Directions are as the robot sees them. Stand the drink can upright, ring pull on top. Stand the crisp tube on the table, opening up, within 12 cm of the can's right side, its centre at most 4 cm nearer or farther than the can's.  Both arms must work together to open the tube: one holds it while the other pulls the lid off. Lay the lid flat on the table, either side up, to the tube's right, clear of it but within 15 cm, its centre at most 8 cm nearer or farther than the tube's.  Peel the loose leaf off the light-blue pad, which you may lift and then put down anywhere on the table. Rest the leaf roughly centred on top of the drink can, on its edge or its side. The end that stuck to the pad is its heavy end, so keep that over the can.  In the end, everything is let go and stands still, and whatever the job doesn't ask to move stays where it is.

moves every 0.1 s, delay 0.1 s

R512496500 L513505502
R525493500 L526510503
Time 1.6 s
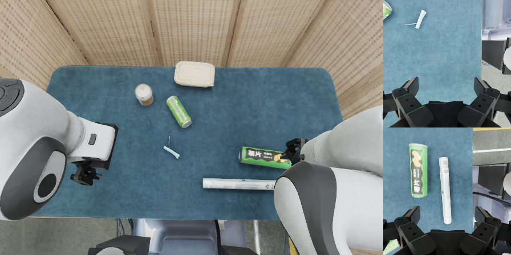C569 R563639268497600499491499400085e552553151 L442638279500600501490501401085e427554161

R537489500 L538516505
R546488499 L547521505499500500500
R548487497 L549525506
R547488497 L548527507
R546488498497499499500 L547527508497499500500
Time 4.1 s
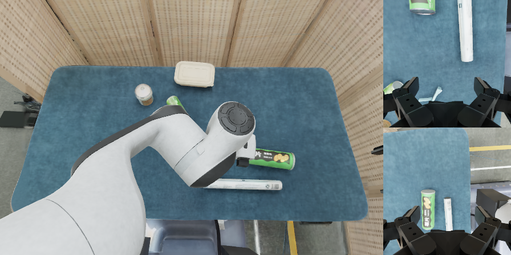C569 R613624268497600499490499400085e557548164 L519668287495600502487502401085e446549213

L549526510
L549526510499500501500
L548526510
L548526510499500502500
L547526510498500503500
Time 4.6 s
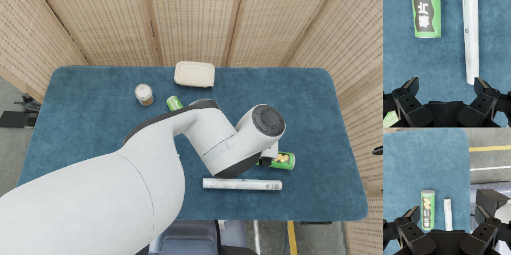C569 R613624268497600499490498400085e557548164 L536674289496600502486502401085e453554227

L546526511498500503500
L545526512498500503500
L545526512499499503500
L545526512499499504500
L545526512500499504500
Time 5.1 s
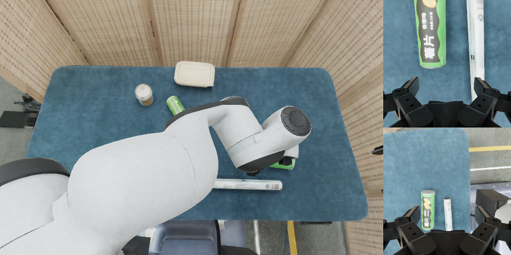C569 R613624268498600499490498400085e557548164 L552681291496600501486501401085e463564238

L546526512500500504500
L543525512500500504500
L538523511500499503500
L532521511500499503500
L521516510501499503500
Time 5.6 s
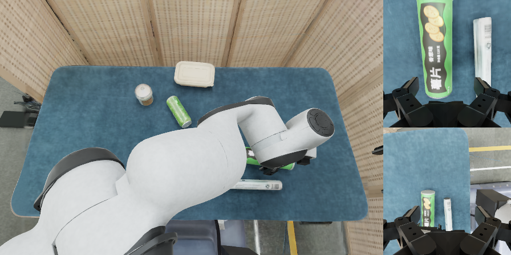C569 R613624268498600499490498400085e557548164 L568687293494600501485500401085e473574244

L517514510501499503500
L514512509501499503500
L513511507501499503500
L512511506501499503500
L511511506501499503500
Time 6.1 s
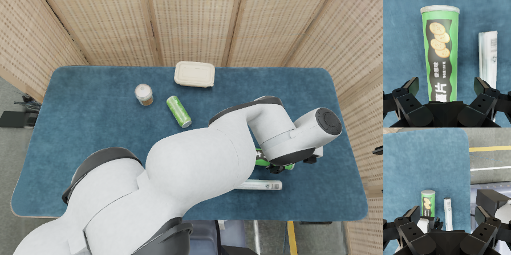C569 R613624268498600499490499400085e556548164 L574690294494600500485499401085e478581246

L511511506501499504500
L510511506501499504500
L510511506501499503500
L508510505502499503500
L504509505502499503500
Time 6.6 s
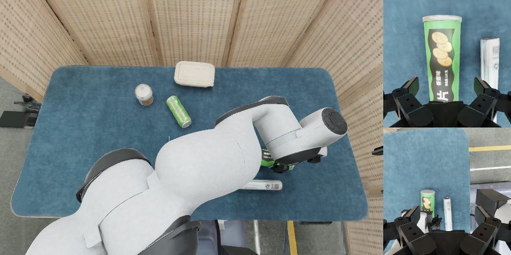C569 R613624267497600499490499400085e556549164 L577691295494600500485499401085e481584246

L502507504501499503500
L500506504501499503500
L500506504501499503500
L500506503
L501506503
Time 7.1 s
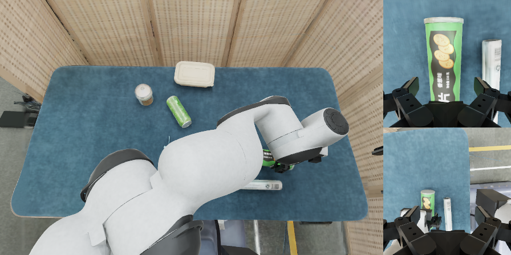C569 R613624267497600499490499400085e556549164 L578692295492600500485499401085e482586246

L501505502
L501503501
hold
hold
L499498500
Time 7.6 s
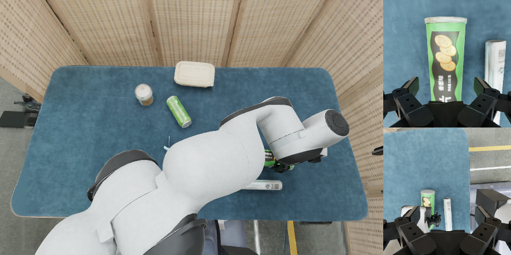C569 R613624267497600499490499400085e556549164 L578694296491600501486499401085e483588247

L499498500
L499498499
L499499499
L499499499
L499499499
L499499499
L499499499
L499499499
L499499499
L499499499
L498499499
L498499499
L498499499
L500512501501500499500
L501525503
L501535504
L502543504
L504540503501499497500
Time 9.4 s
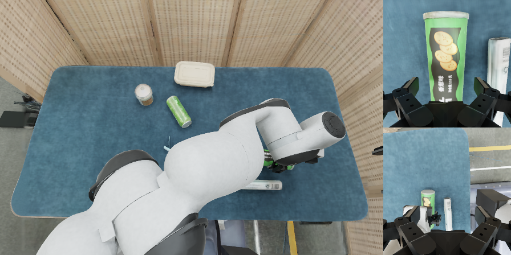C569 R613624268498600499490499400085e556549164 L577698296490599502485500401085e484589247

L505534503501499497500
L506525503501499497500
L506518503
L506511503
L507508503
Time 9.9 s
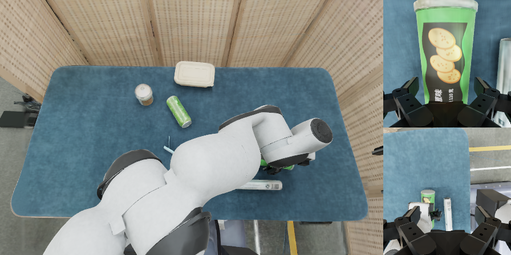C569 R613624268498600499490499400085e556549164 L576707296490600501486500401085e485593248

L506507503
L506507503
L504507502500500498500
L503507501500500499500
L502507500499500499460
L502507500499500499460
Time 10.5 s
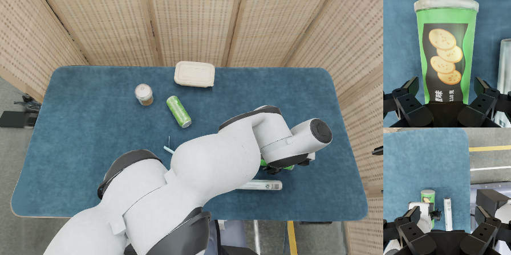C569 R613624268498600499490499400085e556549164 L577707296491600502486500401084e485593248

L502506500499500499460
L502506500499500499460
L502506500499500499460
L502506500499500499460
L502506500499500499460
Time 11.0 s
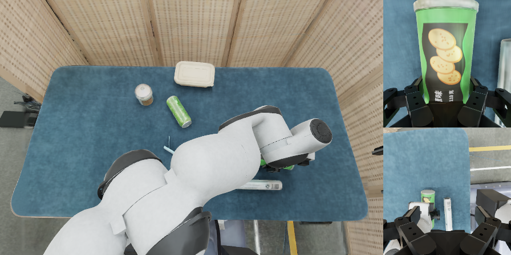C569 R613624268498600499490499400085e556549164 L577707296490600502486500401063e485593249

L502506500
L502506500
L502506500
L502506500
L502495500
L502484500
L501473502498501491490
L499461504497503483490
L492454506495505477490
L481450506494505475490
R489504509500492500500 L471453507494506475490
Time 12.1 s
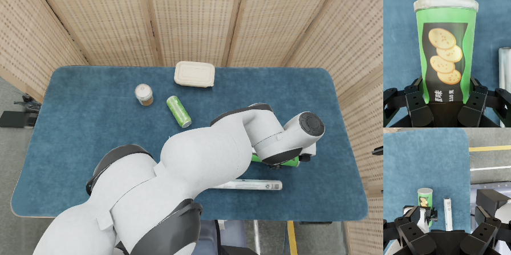C569 R613624268498600499490499400085e556549164 L580702299508600499484501401063e479589251

R478509518500485500500 L467458507494506475490
R468513526500478500500 L466464506494506475490
R462517531499474500500 L467468505494506475490
R461519532499473500500 L469470506494506475490
R463520533499473501500 L471471506494506475490
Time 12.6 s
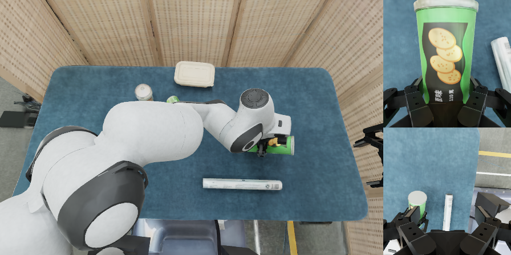C569 R604626274499600500508500400085e558548165 L571691306540591490477499403063e458582259

R465520534499473501500 L476473507493506474490
R465520534499473501500 L480475509492506472490
R465520534498473501500 L484479510492506471490
R464520534498473501500 L486481511491506470490
R464519534498473501500 L487483511490506469490
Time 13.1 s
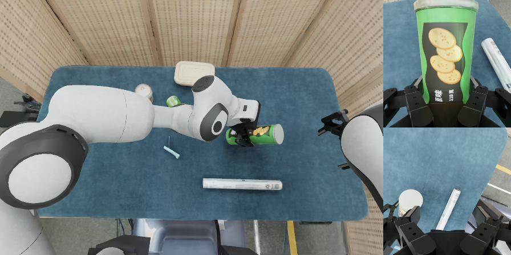C569 R591632285501600500539500408085e560547170 L560684313564575480471500404063e433587268

R464518535498473502500 L487484510489507469490
R465517536498473502500 L488484510488507468490
R465517538498473501500 L488483513488507468490
R465517539499472501500 L489482515488507467490
R464517539498472501500 L488481516488507467490
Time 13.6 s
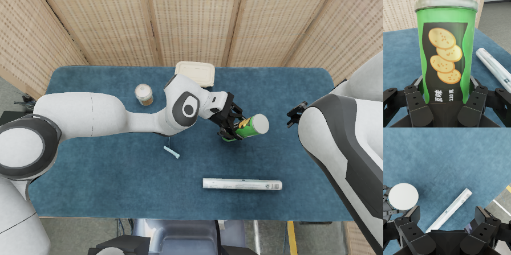C569 R577638295501600500566500425085e560546179 L552684318582548468464499407063e414608275

R464518538498473501500 L488480517487506467490
R464518539498473501500 L486479518487506467490
R464518539498473501500 L489481516490506472490e501544501
R464518539498473501500 L491482514492505477490e509529502
R463519539498473501500 L496487509496504484490
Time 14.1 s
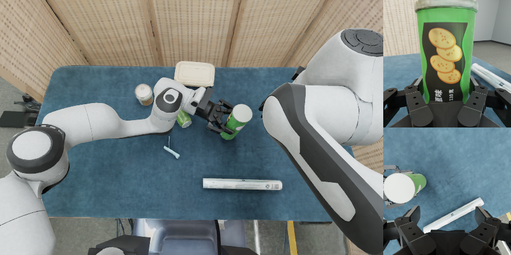C569 R564643306501600501586500449085e559546191 L545685324590515458458497409063e407630276

R463519539498473501500 L501492504499504491490
R464519538499474501500 L506493500500503494490e516490505
R467518535499476501500 L508493498501502496490e515484505
R472516530498480501500 L506492497501502497490
R477513526498483501500 L503493496503503500490
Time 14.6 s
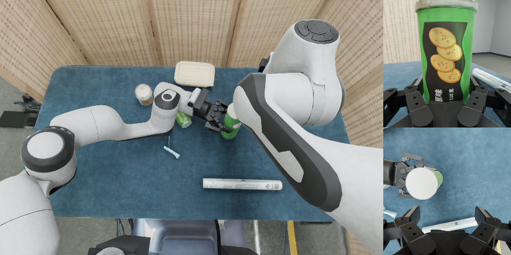C569 R552648317501600501597499477085e556547202 L545687326590504458458497409063e410635276

R481511523498485501500 L501494497503503501490
R483510521499487501500 L501495497503502501490e511473504
R485509518499488502500 L501495497503502501490e511472504
R486509516499490502500 L501496496504503502490
R487509514498491502500 L502497495504503503490
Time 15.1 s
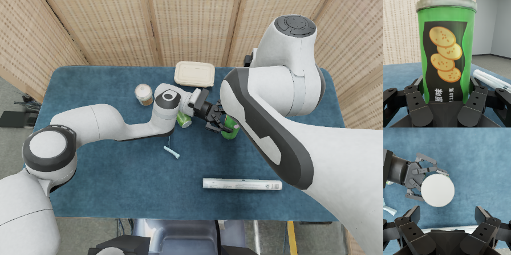C569 R546650322501600501600499491085e553549208 L545687326591503458458497409063e411633277

R487508514498491501500 L501497496504503502490
R489508513498492501500 L501497496503502501490
R491507511498494501500 L502499496503501502490e509477502
R493507509498495501500 L503500495504501503490e509475502
R494506507498496501500 L503501494504501503490
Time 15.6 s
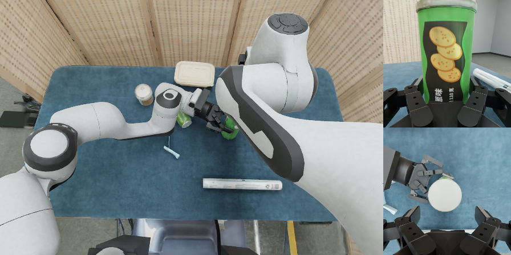C569 R544651325501600501600499496085e553549211 L546687326591505458458497409063e412630277

R495506506498496501500 L502501494504502503490
R495505506498496501500 L502500495504501503490
R495505506498497501500 L501500495503501502490
R496504504 L501500495503501502490
R498502502 L501500495503501502490
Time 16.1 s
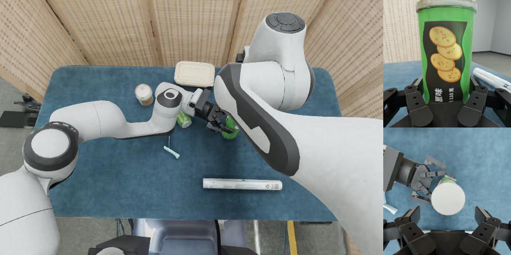C569 R543652326501600501600499499085e552550212 L546687326590506458458498409063e413629277

L501500495503501502490
R501498498 L501500495503501502490
R501498498 L501500495503501502490
R501498498 L501500495503501502490
R501498498 L501500495503501502490
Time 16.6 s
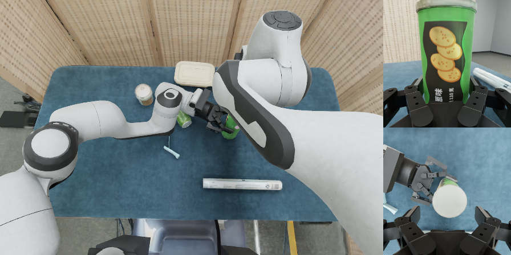C569 R542653327501600499600499500085e552551214 L546687326590506458458498409063e413629277

R501498498 L501500495503501502490
R501498498 L501500495503501502490
R501498498 L501500495503501502490
R501498498 L501500495503501502490
R501498498 L501500495503501502490
R501498498 L501500495503501502490
R501499498 L501500495503501502490
R501499498 L501500495503501502490
R501500498 L501500495503501502490
R501501498 L501500495503501502490
R500501498 L501500495503501502490
R500502498 L501500495503501502490
R500501498 L501500495503501502490
L501500495503501502490
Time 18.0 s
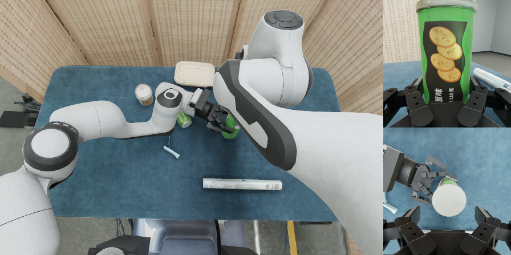C569 R543653326501600499600499499085e552550214 L546687326590506458458498409063e413629277

L501500495503501502490
L501500495503501502490
L501500495503501502490
L501500495503501502490
L501500495503501502490
L501500495503501502490
R501512504502500500500 L501500495503501502490
R502521507 L501500495503501502490
